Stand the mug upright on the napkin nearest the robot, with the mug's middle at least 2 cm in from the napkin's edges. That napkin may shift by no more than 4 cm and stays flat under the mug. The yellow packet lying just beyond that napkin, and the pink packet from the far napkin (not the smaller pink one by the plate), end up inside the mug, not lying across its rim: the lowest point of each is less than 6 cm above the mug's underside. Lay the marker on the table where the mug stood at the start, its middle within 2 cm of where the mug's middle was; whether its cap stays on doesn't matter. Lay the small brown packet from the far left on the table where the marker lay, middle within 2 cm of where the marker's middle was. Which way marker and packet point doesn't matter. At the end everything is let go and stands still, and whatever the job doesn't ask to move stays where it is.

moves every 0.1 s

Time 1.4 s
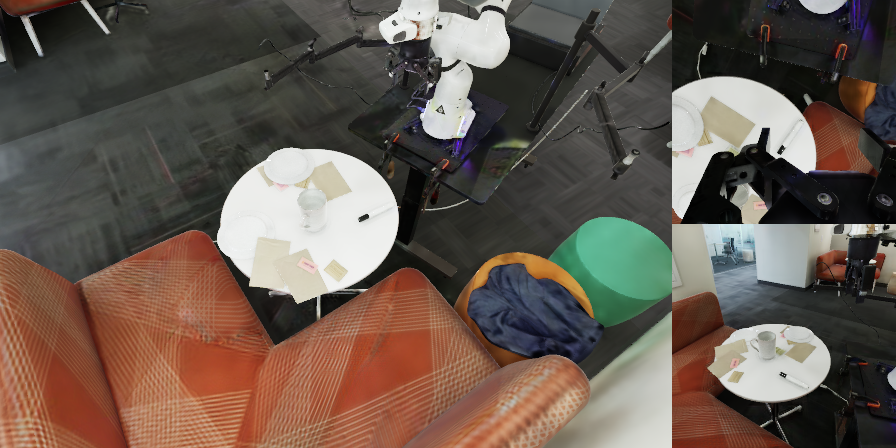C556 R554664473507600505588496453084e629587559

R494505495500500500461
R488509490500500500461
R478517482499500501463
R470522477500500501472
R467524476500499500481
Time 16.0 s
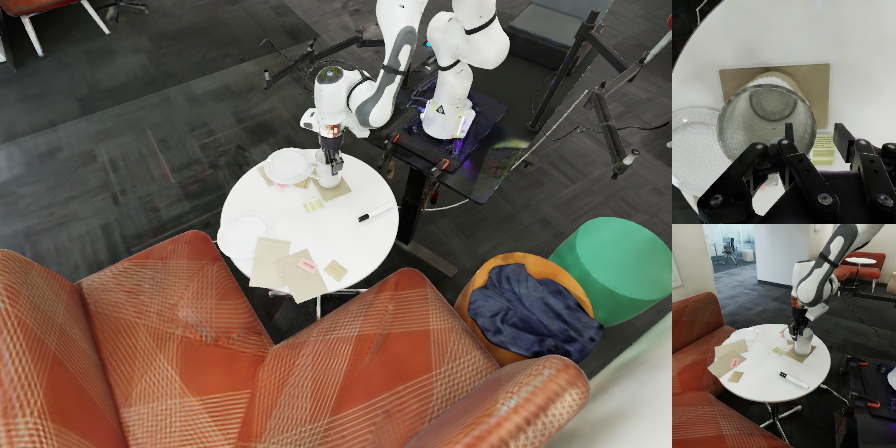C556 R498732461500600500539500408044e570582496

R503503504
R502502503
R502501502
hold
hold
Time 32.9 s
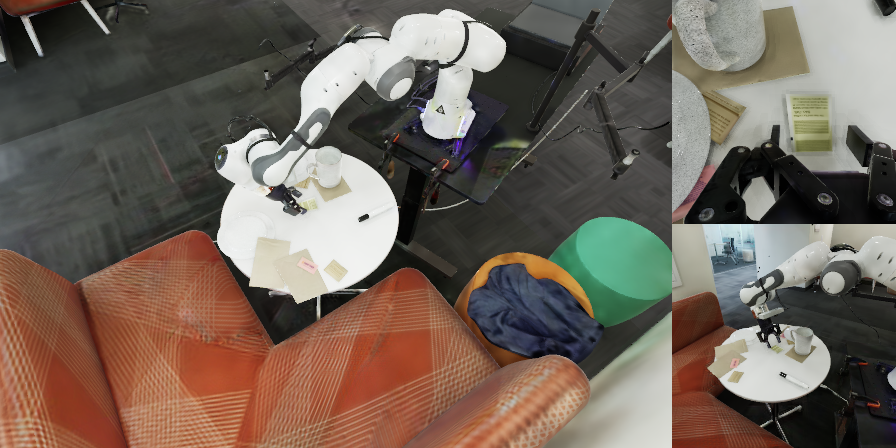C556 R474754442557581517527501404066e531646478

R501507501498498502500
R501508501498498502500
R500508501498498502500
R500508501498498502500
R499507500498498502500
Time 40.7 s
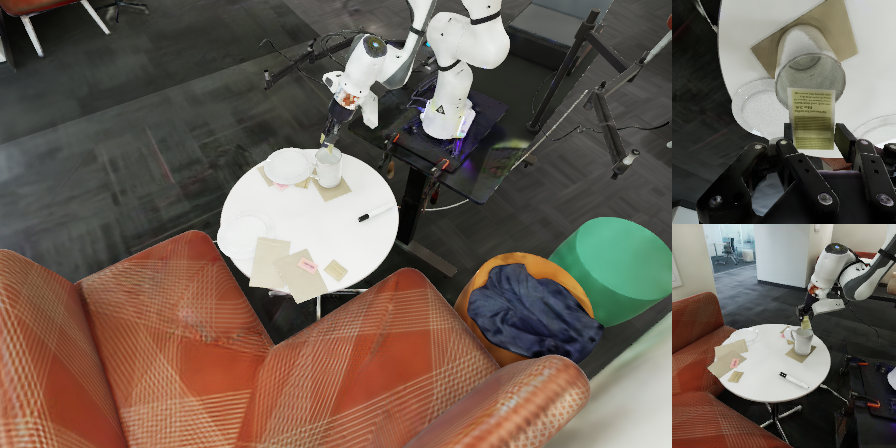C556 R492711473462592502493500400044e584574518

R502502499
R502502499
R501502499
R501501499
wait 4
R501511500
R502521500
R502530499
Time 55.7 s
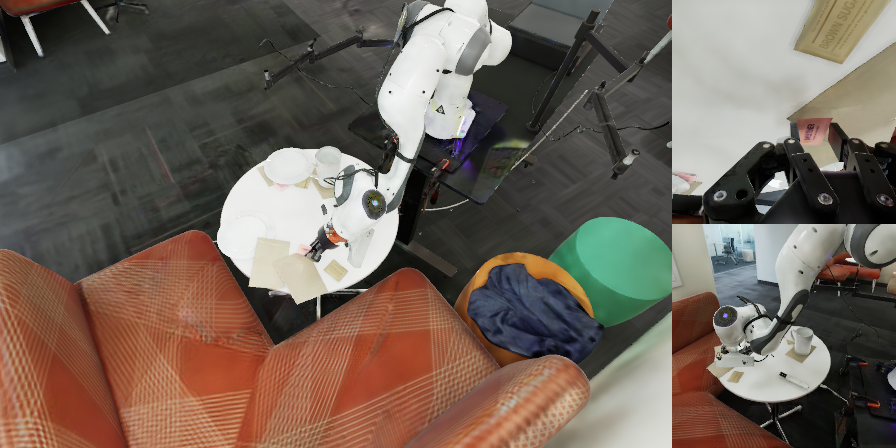C556 R481746394454588513465495406032e563615460

R516453543496485486490
R519459538497485487490
R518462536497485487490
R514460539497485486490
R509457541497485486490
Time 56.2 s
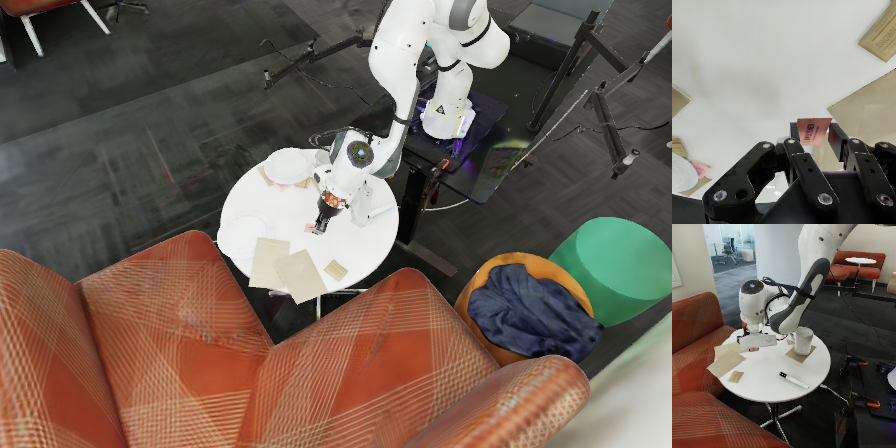C556 R487737409469595504480498402032e560599476

R506456540497485487490
R505455541497484488490
R506456541498484488490
R506458540499484488490
R506458542500484488490
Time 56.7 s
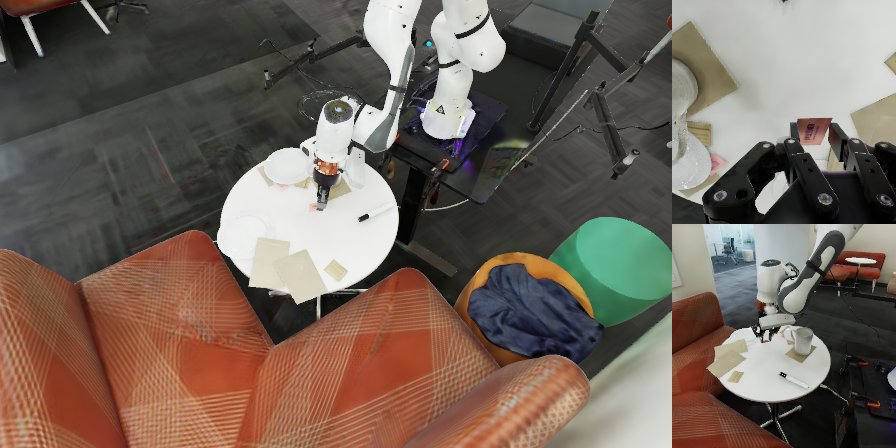C556 R490728424486599498497497400032e560590492

R506457542501484488490
R506458541501485488490
R506459542501485488490
R506461542502484488490
R506463541502484489490
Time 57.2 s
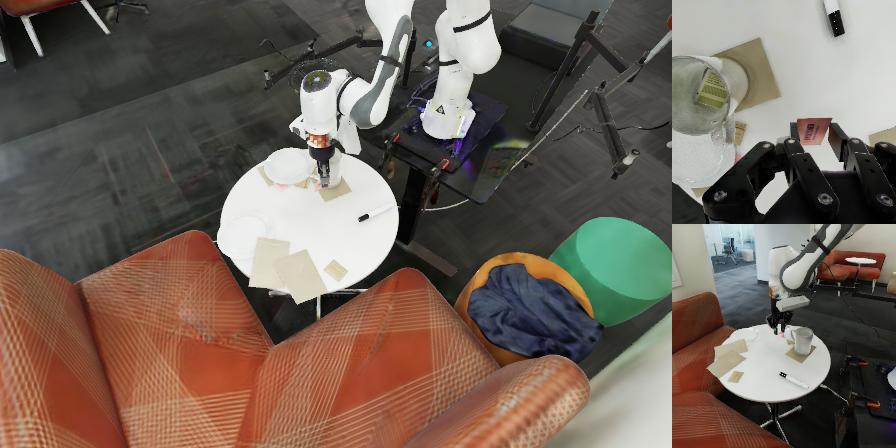C556 R493719440504600500514499401032e564584502

R506466542502484488490
R506469543502484488490
R505472541501485488490
R504475542501485489490
R502479539502486489490
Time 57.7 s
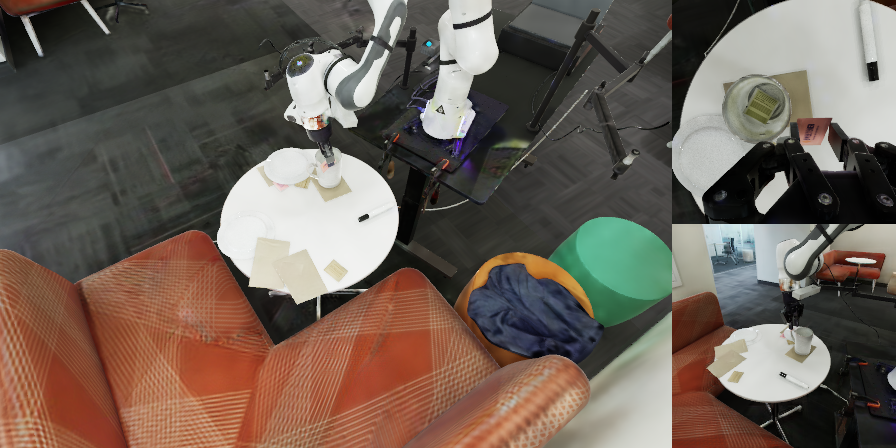C556 R497715457519598507531501405032e566581506

R501481536502487490490
R498481527501489493490
R494482523501490494490
R492483519501491496490
R491484518501492497490
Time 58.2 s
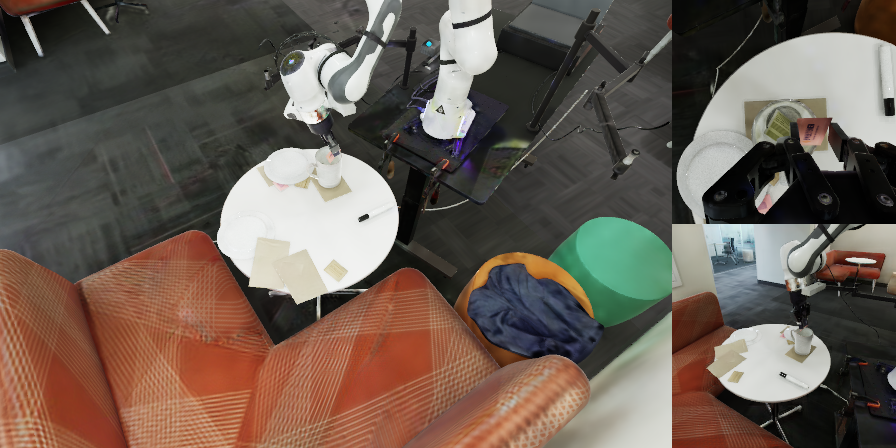C556 R501715467529595513541500409032e566581508

R490485515501493498490
R489485514501494498490
R489486512500494498490
R488486512500494498490
R488487511500494498490
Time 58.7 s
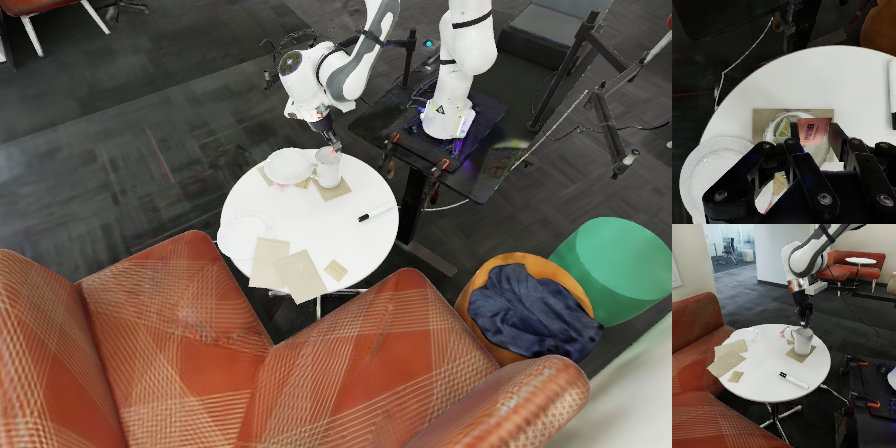C556 R502715472531594516545500411032e566581508

R487487510500495498490
R487487507500496499490
R486487504500496500490
R485487502499497500490
R486487501
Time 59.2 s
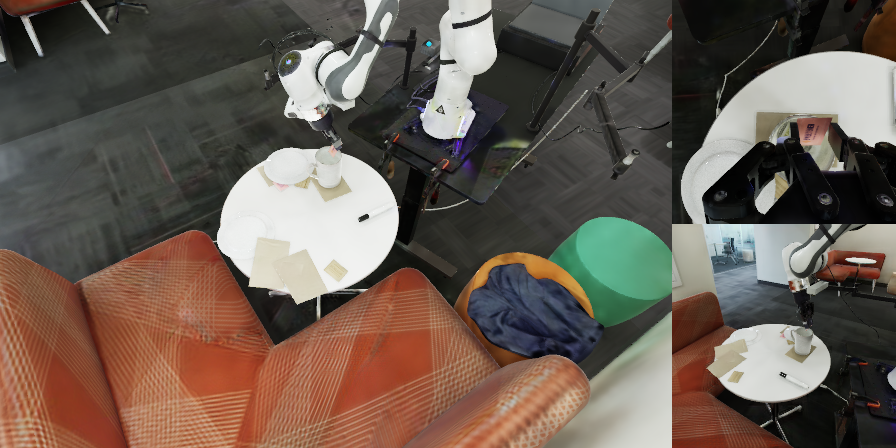C556 R502715474532593518547500412032e565581509

R486486501
R486486501
R487488501
R491492501
R496496500
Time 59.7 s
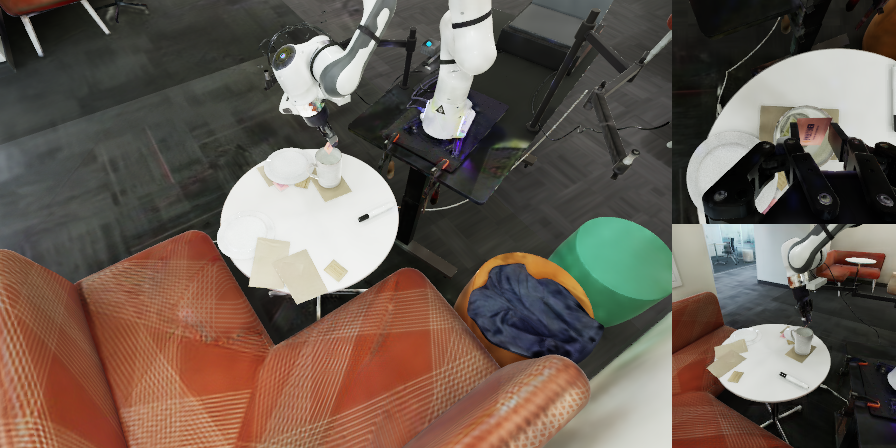C556 R498712474532593517548499412032e565581509

hold
hold
R501502500
R501502499
hold
hold
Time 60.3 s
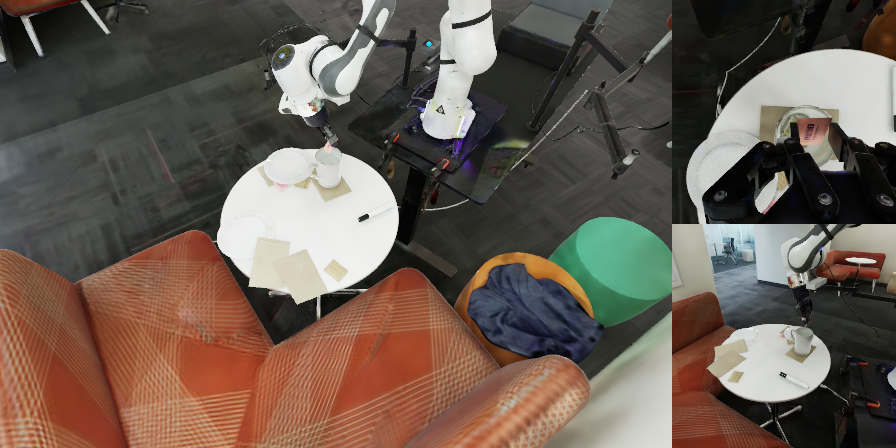C556 R498712474532593517549499413032e564582509

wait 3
R500509499
R500519500
R500529500
R499536500
R499538500
R499535501
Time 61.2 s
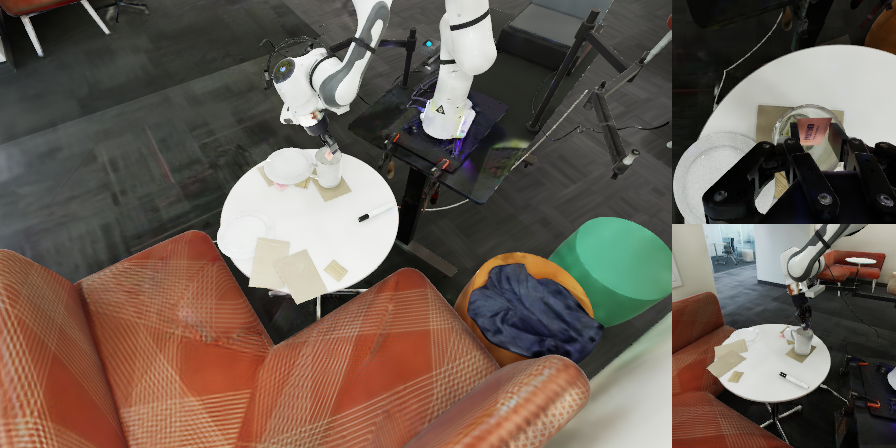C556 R499721474533593518550498414032e560584508

R499527501
R499522500501502503490
R499518500501502503490
R499515500501502503490
R499512500501503502490
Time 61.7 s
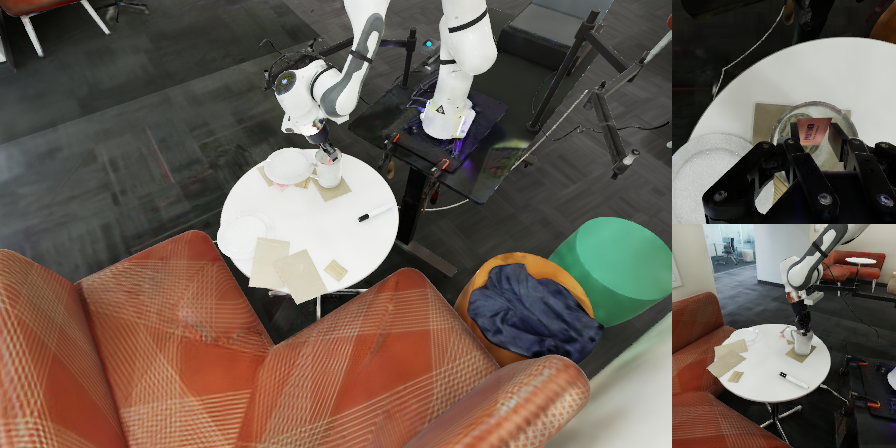C556 R499728474533593518551499414032e555587507

R499511501500503502490
R498511501500503503490
R498511501500502503490
R499511501501502503490
R499510501501502502490
